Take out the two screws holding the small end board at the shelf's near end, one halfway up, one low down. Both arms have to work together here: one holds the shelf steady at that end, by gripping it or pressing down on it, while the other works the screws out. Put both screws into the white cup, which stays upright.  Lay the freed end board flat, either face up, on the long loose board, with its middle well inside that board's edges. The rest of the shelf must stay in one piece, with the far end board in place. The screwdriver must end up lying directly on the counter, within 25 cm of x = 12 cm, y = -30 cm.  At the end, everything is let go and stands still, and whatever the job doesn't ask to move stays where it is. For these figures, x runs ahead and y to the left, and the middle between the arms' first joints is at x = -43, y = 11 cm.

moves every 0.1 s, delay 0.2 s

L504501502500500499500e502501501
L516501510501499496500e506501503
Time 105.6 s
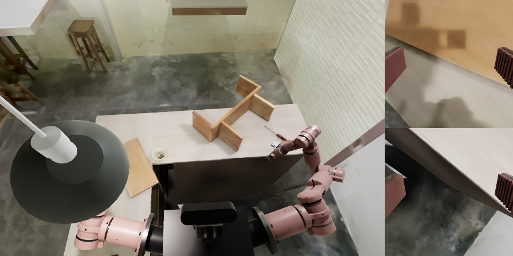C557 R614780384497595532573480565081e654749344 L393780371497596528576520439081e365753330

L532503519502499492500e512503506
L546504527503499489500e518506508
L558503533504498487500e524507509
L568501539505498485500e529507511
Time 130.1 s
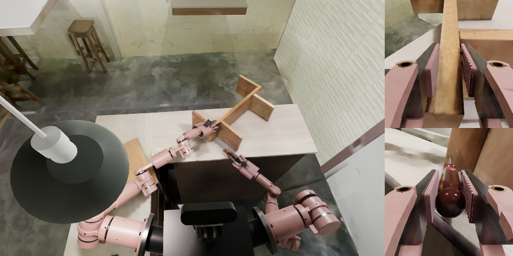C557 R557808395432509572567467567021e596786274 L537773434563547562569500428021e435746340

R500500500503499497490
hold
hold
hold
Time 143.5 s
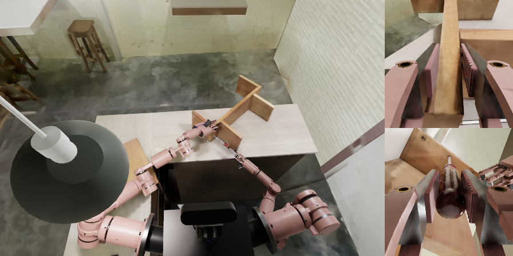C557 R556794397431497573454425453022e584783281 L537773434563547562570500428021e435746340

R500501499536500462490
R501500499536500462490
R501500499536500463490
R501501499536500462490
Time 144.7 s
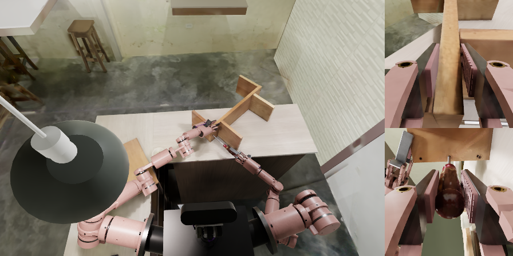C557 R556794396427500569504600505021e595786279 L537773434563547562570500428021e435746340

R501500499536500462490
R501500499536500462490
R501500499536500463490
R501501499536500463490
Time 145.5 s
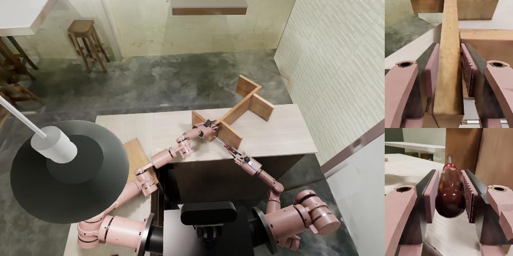C557 R557794396430503571570484569021e596786275 L537773434563547562570500428021e435746340

R500500500520500479490
R500500500503500497490
hold
hold
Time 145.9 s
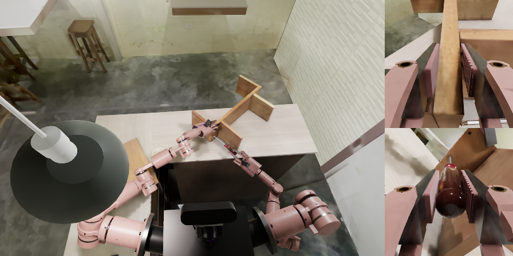C557 R557794396431502572553434553021e596786274 L537773434563547562570500428021e435746340

R512506494498500501490e507501497
R540515479493499505490e524503489
R572520463488499508490e544504482
R590513451486498509490e556500476
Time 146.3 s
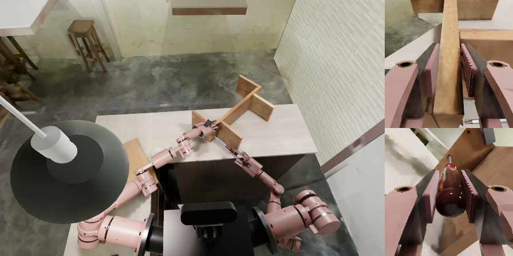C557 R561795394430502572555437555021e600786273 L537773434563547562570500428021e435746340

R589498446487497508490e559495476
R573487453491497505490e551491479
R544487469495498503490e533492487
R516495488e513496495
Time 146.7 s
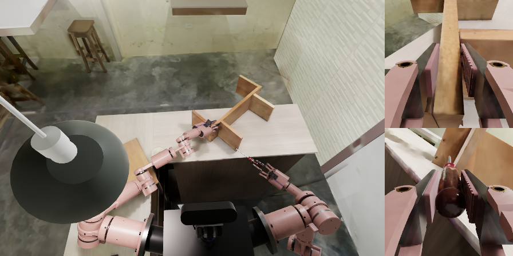C557 R596797374427506568560456567022e620786265 L537773434563547562570500428021e435746340

R503500498
hold
hold
hold
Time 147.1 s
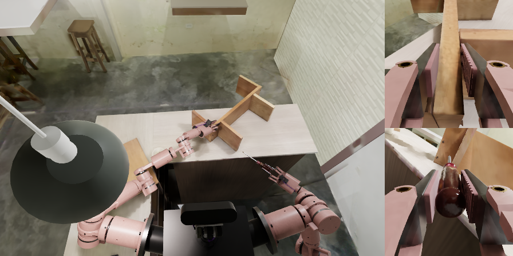C557 R604795369426507567560460569022e627784263 L537773434563547562570500428021e435746340

R501503506498500501490e501502505
R501511524495502504490e500506518
R499519545492504507490e497511535
R494524560489505510490e494512548
R489525569487505511490e492510556
R483523569487503511490e492506559
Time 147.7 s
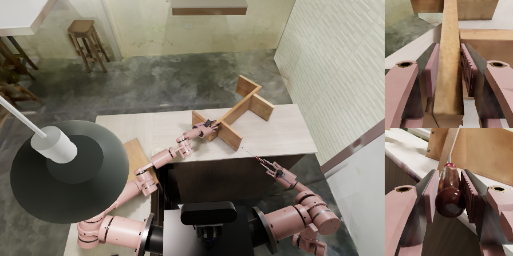C557 R604802382429508570565472570022e626787273 L537773434563547562570500428021e435746340

R480517562488502509490e492501554
R481511549490501507490e493498543
R487505530495500504490e496498527
R495501512e498499510
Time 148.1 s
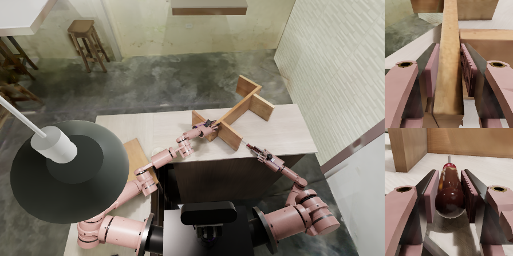C557 R597811409431512571571496570021e623789294 L537773434563547562570500428021e435746340

R499500502
hold
hold
hold
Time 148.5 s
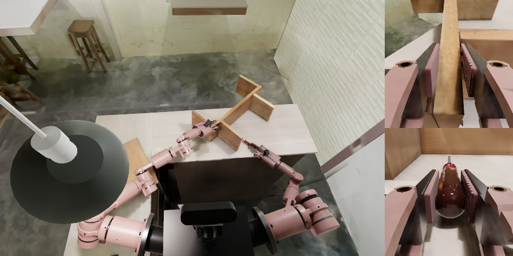C557 R594812414431513571571499570021e622788300 L537773434563547562570500428021e435746340

hold
R500500500499500500525
R500500500500500500525
R500500500500500500519
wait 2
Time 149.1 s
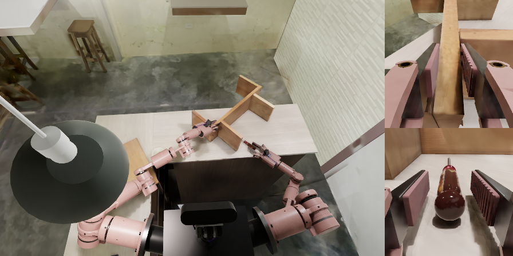C557 R594812414431513571571499570043e622788300 L537773434563547562570500428021e435746340

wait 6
R499497500e499500499
R496487501501499501500e498500499
R492474501e496500499
R489464500501498501500e495501498
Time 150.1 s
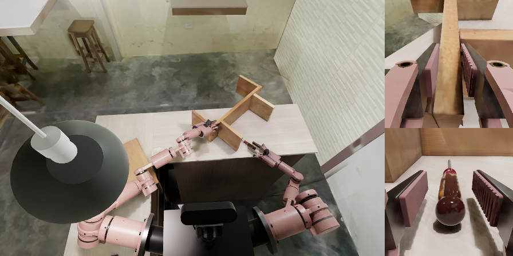C557 R594810414430512571571500570045e621788300 L537773434563547562570500428021e435746340

R486457498501497501500e495501499
R484453495e494501499
R483451492500498499500e492501498
R482453490e493501500
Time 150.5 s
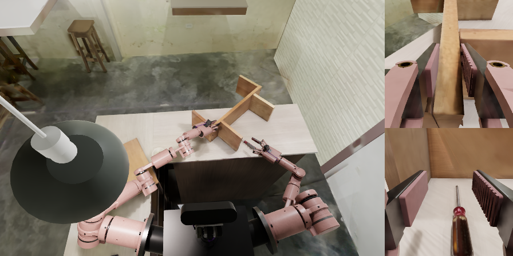C557 R589794414428511569569501572045e620789299 L537773434563547562570500428021e435746340

R483455489500500498500e493501499
R483460486499501497500e493501498
R485466486499502497500e493501498
R487472487499503497500e494500498
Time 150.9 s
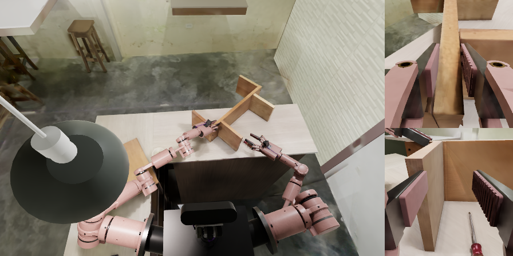C557 R581775409427513567568501573045e617789299 L537773434563547562570500428021e435746340

R489478489499503498500e495500499
R492484491e496500499
R496491495500501499500e498500500
R499497499e499500500
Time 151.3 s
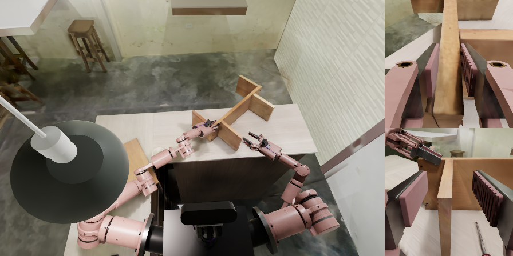C557 R576764403430516570571500571045e614789298 L537773434563547562570500428021e435746340

hold
hold
hold
hold
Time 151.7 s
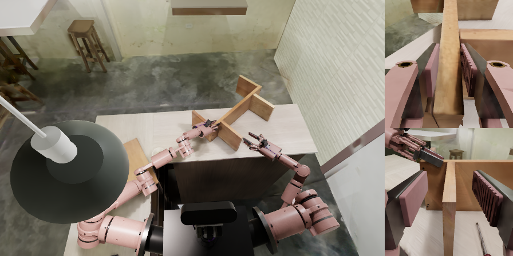C557 R575762403431517570571499570045e614789299 L537773434563547562570500428021e435746340

R498502502e499500502
R492505510497500500500e497499509
R484510519494500499500e495497520
R477512526493499498500e492494527
R471515530491499497500e491492532
R468516532491499495500e490489535
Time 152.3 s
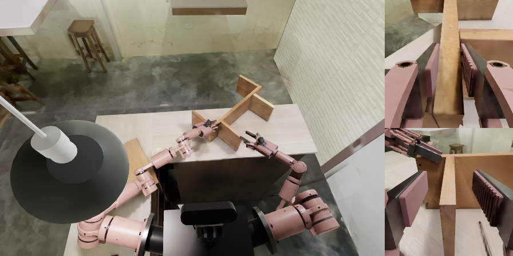C557 R571766408431523569572503570045e612788304 L537773434563547562570500428021e435746340

R467515531492499493500e490487536
R469514528493499491500e491485534
R474512525495499490500e492485531
R480509521496500490500e493486526
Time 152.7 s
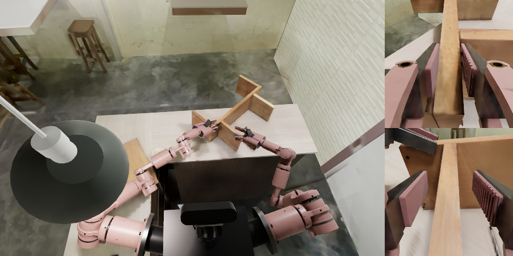C557 R558774421434538565572506570045e608784317 L537773434563547562570500428021e435746340

R486505516498501492500e494488519
R492501509500501495500e497493511
R497500503e499497505
hold
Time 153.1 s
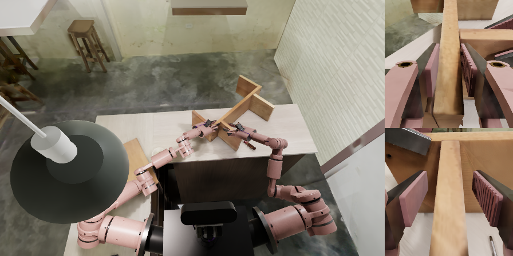C557 R550778429440549563573500569045e605778327 L537773434563547562570500428021e435746340

hold
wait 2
R500501500500500500495
R500500500500500500495
R500500500499500500489
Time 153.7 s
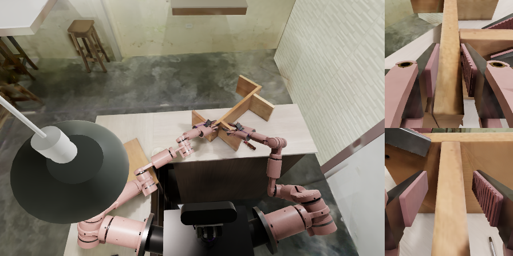C557 R550778430441550563573500569044e605778328 L537773434563547562570500428021e435746340

R500500500500500500489
R500500500500500500489
R500501500499500500489
R500500500500500500489
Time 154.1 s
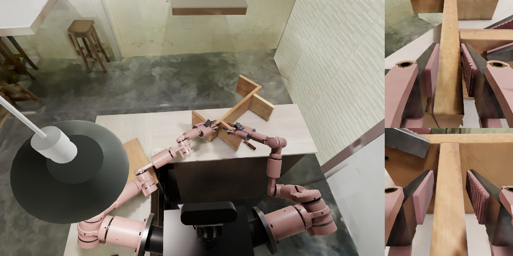C557 R550777430441550563573500568031e605778328 L537773434563547562570500428021e435746340

R500500500500500500489
R500500500500500500489
R500500500500500500490
R500500500500500500495
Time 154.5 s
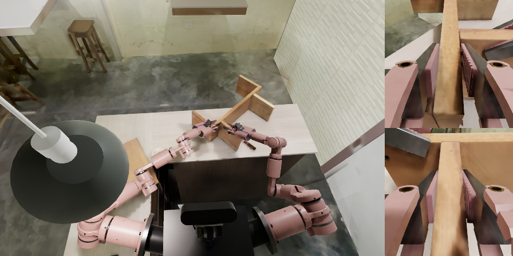C557 R550778430441550563573500569019e605778328 L537773434563547562570500428021e435746340

R500500500500500500495
R500500500500500500495
R500500500500500500505
hold
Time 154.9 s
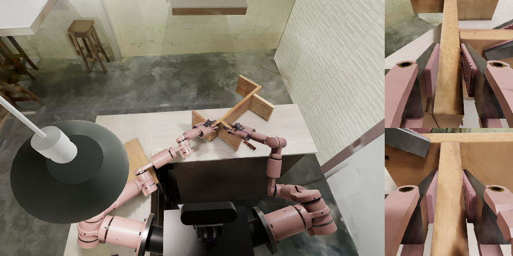C557 R550778430441550563573500569019e605778328 L537773434563547562570500428021e435746340

hold
L500500500500500500516
L500500500500500500516
L500500500500500500514
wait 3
